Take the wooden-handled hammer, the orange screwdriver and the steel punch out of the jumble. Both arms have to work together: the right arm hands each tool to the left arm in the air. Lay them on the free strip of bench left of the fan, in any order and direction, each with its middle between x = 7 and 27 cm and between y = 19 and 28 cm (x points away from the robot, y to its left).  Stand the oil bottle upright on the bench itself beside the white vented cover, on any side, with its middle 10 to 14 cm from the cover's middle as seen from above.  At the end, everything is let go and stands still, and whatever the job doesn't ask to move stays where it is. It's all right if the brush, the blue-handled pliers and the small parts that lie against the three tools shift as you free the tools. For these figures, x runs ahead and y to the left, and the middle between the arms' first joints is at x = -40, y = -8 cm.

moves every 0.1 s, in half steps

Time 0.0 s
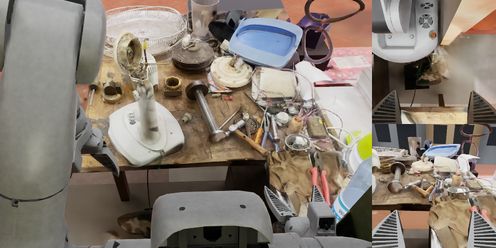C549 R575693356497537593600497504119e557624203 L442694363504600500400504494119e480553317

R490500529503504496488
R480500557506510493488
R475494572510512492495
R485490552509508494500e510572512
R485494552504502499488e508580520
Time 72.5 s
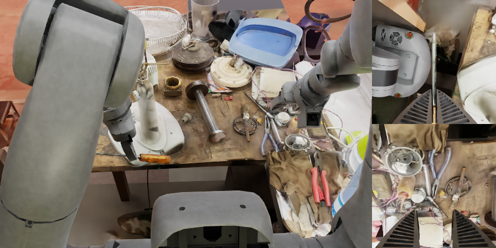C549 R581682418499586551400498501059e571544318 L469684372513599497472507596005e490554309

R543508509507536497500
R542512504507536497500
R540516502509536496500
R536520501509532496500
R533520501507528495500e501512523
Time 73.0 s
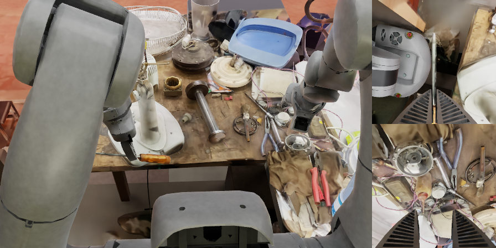C549 R591684420519581556406499533059e568546321 L469684372513599497472507596005e490554309

R523518499505522495500e504510519
R515518497505516497500
R511518496502512498500
R509518496502510498500
R507514497502508498500
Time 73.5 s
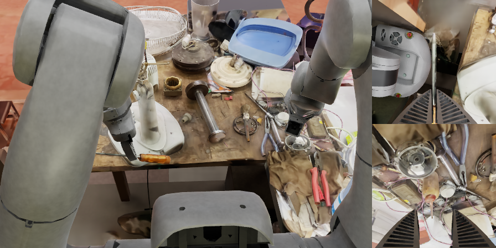C549 R595688420528578556411500545059e568549326 L469684372513599497472507596005e490554309

R507514495502508498500
R505512497502508498500
R505512497501506496500
R507512497501506496500
R500508500
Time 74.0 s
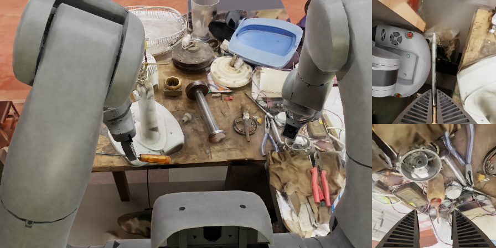C549 R597690419533577555414501551059e564551328 L469684372513599497472507596005e490554309

R497504504
R495502503
R496502501
hold
R496500501
hold
L489500502500492498496e497500504
L461498512503470496496e490500510
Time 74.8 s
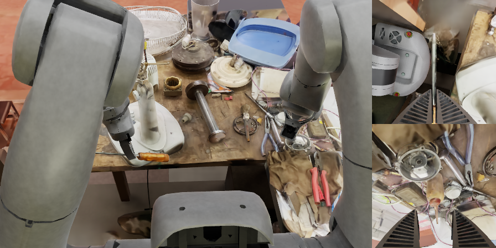C549 R597690420533577555414501551059e562551329 L467684373514599498466506594005e489554310

L425500517505442495496e482498517
L391502513505420495496e473498521
L371502500506408493496e469498524
L366502485506406493496e469498524
L379504473504414493496e471498523
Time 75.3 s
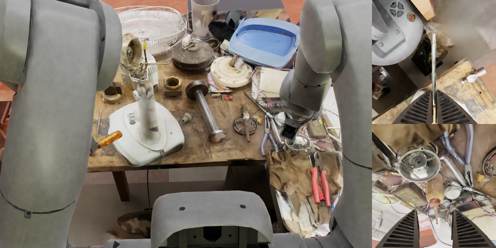C549 R596690420533577555414501551059e562551329 L441682376516597516416505553005e483553315

L406504469502432492496e474500517
L444506472499458496496e483500511
L479506483498482498496e493500505
L495504493
L499502496
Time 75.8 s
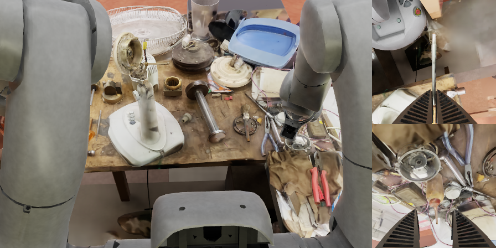C549 R596690420533577555414501551059e562551329 L428683372513597522403507523005e479553318

L501502496
L501502496
L501502496
hold
L502508513e501504506
L510526551508498502496e498514522
L519548598518496502496e496526540
L524564631524494501496e493538556
L525578646526488501496e491548565
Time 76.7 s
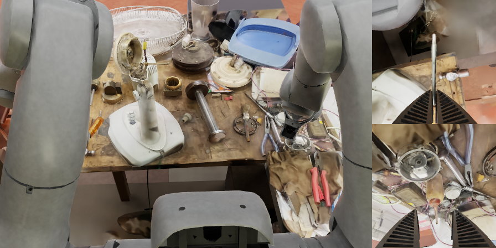C549 R596690420533577555414501551059e562551329 L431693394511593536402504518005e478559326

L520586641526480503496e491556565
L511584618524474503496e490556561
L500576590520474502496e489554553
L492562562514478501496e492546541
L493540533508486502496e495530525
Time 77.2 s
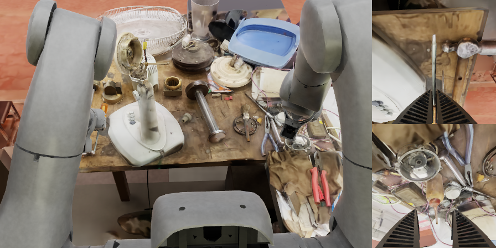C549 R596690420533577555414501551059e562551329 L432710418499585553400501497005e476571338

L497518514504494501496e498512510
L501502506
L501498504
L501498504
L501498504
L501498504
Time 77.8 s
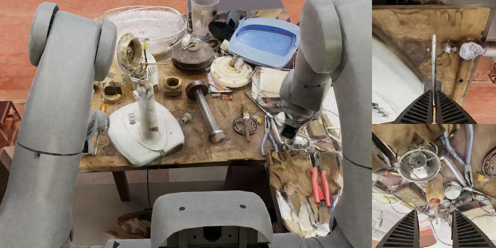C549 R596690420533577555414501551059e562551329 L432711419498584554400501495005e476572340

hold
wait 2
L501512504
L503522507
L504528509
L503526507e473504513
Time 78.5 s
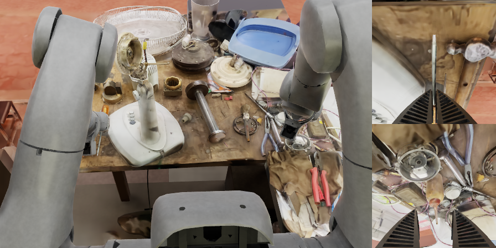C549 R596690420533577555414501551059e562551329 L433715421498584554400501495005e475575341

L501520504e467498510
L498512502
L500508500500500500514
L502504498500502500508
L504502499500502500506
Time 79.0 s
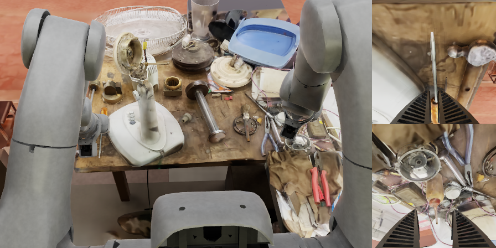C549 R596690420533577555414501551059e562551329 L433718422498584555400501494013e471575343

hold
hold
hold
L502474492
L503444486
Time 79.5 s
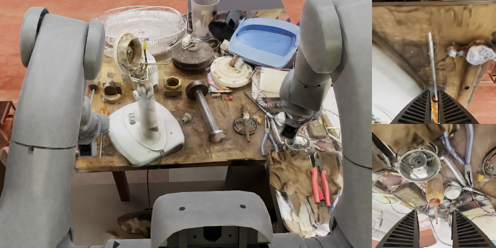C549 R596690420533577555414501551059e562551329 L433715421498584555400501495013e472572341

L502428472500500500518
L500428459500500500518e495430444
L500430449500500500530e488428436
L501430445500498500522
L501458467500498500511
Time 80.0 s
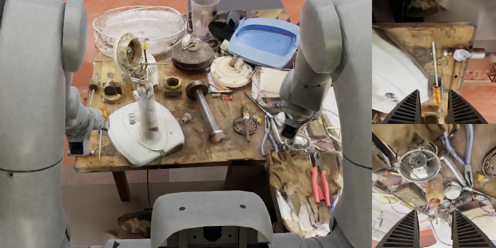C549 R596690420533577555414501551059e562551329 L434700410498584554400501495048e472558329

L498482491
L498498498
L499500496
L499500496
hold
hold
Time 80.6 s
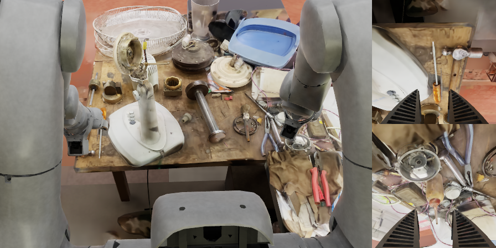C549 R596690420533577555414501551059e562552329 L434698409498584554400501495049e472557326

hold
hold
R506528509
R512554521
R518568520
R518570520
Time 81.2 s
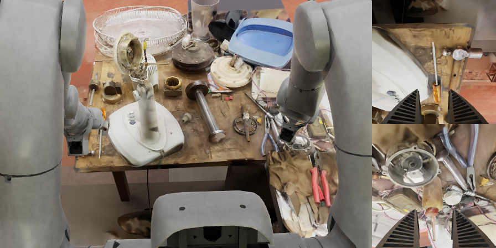C549 R597699424533577556414500550059e563557337 L434698409498584554400501495049e472557326

R514554509500500500495e518538542
R508538500500500500495e515526528
R505522497498500500495
R501514496
R500506498500500500473
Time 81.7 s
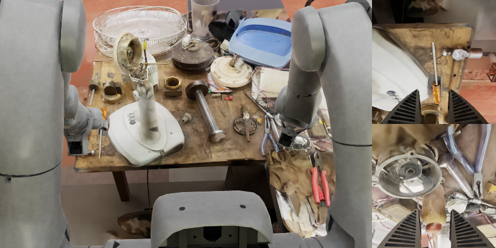C549 R599706425533577555414500551046e565562342 L434698409498584554400501495049e472557326

R500504498500500500473
R500504498498500500486
R501504496498500500488
R501504496500500500488
R500504498500500500488
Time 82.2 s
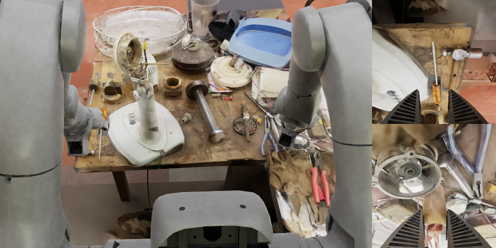C549 R599706425533576556414500551039e565562342 L434698409498584554400501495049e472557326

R500498498
R500490498
R496446499498498500490
R493402505500494498490
R498424508
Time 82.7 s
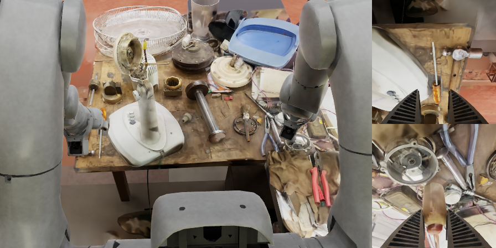C549 R597696425531577556413500549039e565556336 L434698409498584554400501495049e472557326

R503468505
R504494499
R504496499
R504496499
R504498501
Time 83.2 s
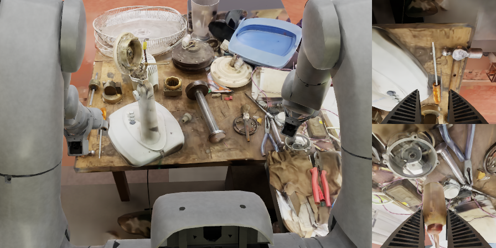C549 R597694425531576556413500549039e565554333 L434698409498584554400501495049e472557326

hold
hold
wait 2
R473466511500488500490
R447432520500476500490
R435438528502470500490
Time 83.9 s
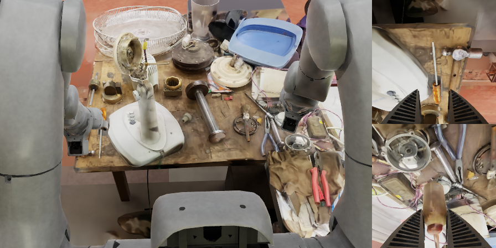C549 R591687427525577559408501538039e564551329 L434698409498584554400501495049e472557326

R432462531504470501490
R447482522502476500490e512492490
R441490521502474500490e515496495
R430492524504472503490
R441494521504476503490
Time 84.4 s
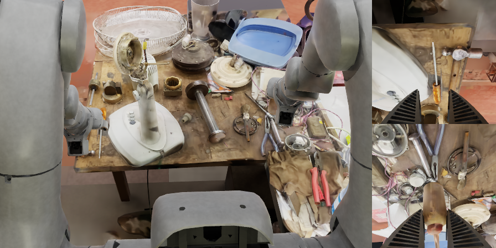C549 R577683432511576564401501515039e565549326 L434698409498584554400501495049e472557326

R441496521502476500490
R430498524502470500490
R439500520502474502490
R441502519502476502490
R432504521502472500490
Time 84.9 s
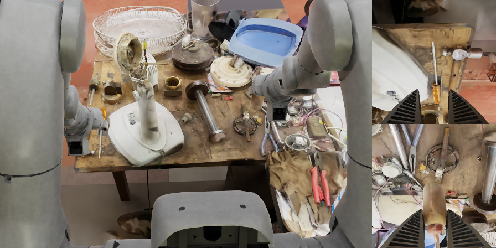C549 R562683437495575566400500492039e564550328 L434698409498584554400501495049e472557326

R441504519502476500490e509510516
R439506518502476500490e511512518
R428506522502472502490
R433506519502474502490
R435506519502476502490
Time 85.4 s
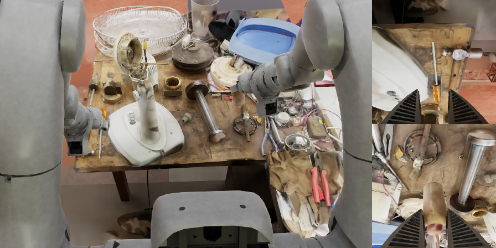C549 R548684441482574564404501472039e564553332 L434698409498584554400501495049e472557326

R428508522502472502490
R430508521502474502490
R433512519502476502490
R429512520502474500490
R424512521502472500490
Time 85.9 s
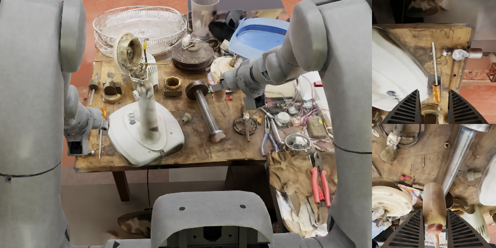C549 R530686447466573559414501449039e563559339 L434698409498584554400501495049e472557326

R422514521502474502490
R424516521502476502490
R423518519500476502490
R447514510500484502490
R449518508500486502490
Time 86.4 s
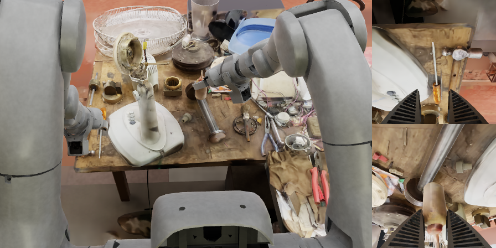C549 R515689452456572553424501435039e560567346 L434698409498584554400501495049e472557326

R434520513500482502490
R423522517498478502490e472548529
R449518508498486500490e476532520
R453522509498490500490
R440526514496488499490
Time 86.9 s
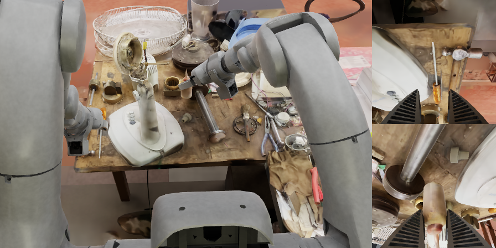C549 R502692456449573546434501425039e556575351 L434698409498584554400501495049e472557326

R434530513496486499490
R452526506498490500490
R463524503496494499490e475534511
R465524503496496497490e472532509
R461524502
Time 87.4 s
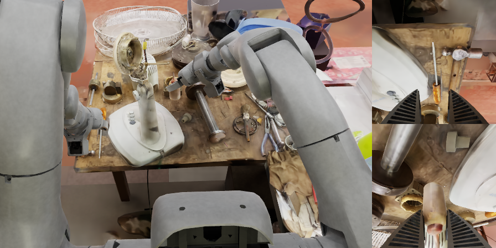C549 R493697459448575541439501421039e552584355 L434698409498584554400501495049e472557326

R469520502496498499490
R477514503
R481510502
R484510501498498500490
R485508503
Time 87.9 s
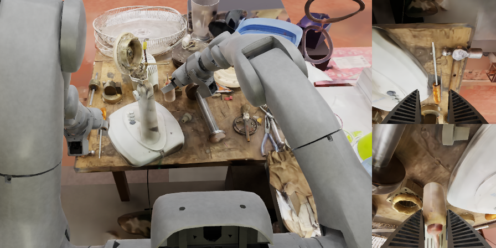C549 R488701460449576540440501420039e550589357 L434698409498584554400501495049e472557326

R487508502
R488508500
R490508500e487512502
R492506500e487512502
R487504495
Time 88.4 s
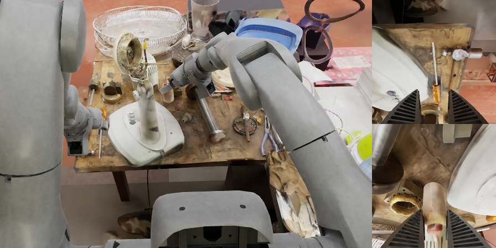C549 R486702461449577539440502420039e549591357 L434698409498584554400501495049e472557326

R491500496
R494500499
R494500499
R496500499
hold
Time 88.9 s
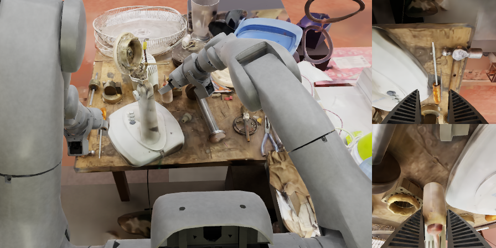C549 R485703460449576539440501420039e549592357 L434698409498584554400501495049e472557326

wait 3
R498504500
R498508500
R498510502
R497510504
R499506504
R500508502
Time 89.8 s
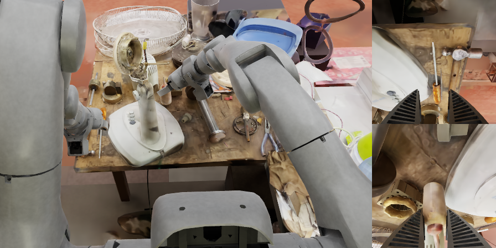C549 R484705460448576539440500420039e548594358 L434698409498584554400501495049e472557326

R502508502
R502510502
R499510504
R499510504
R501506504
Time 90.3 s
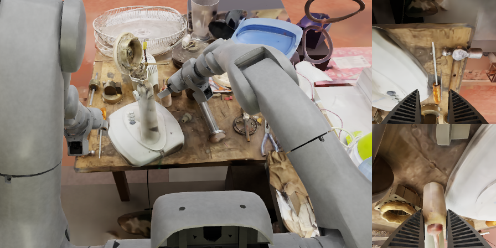C549 R484707460449577538440500420039e548595358 L434698409498584554400501495049e472557326

R501504504
R500500500
hold
hold
hold
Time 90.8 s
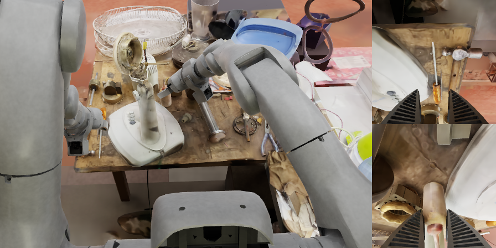C549 R484707460448576539440500420039e548595358 L434698409498584554400501495049e472557326

R500500500500500500514
R500500500500500500514
R500500500500500500511
R498500500
R500500500
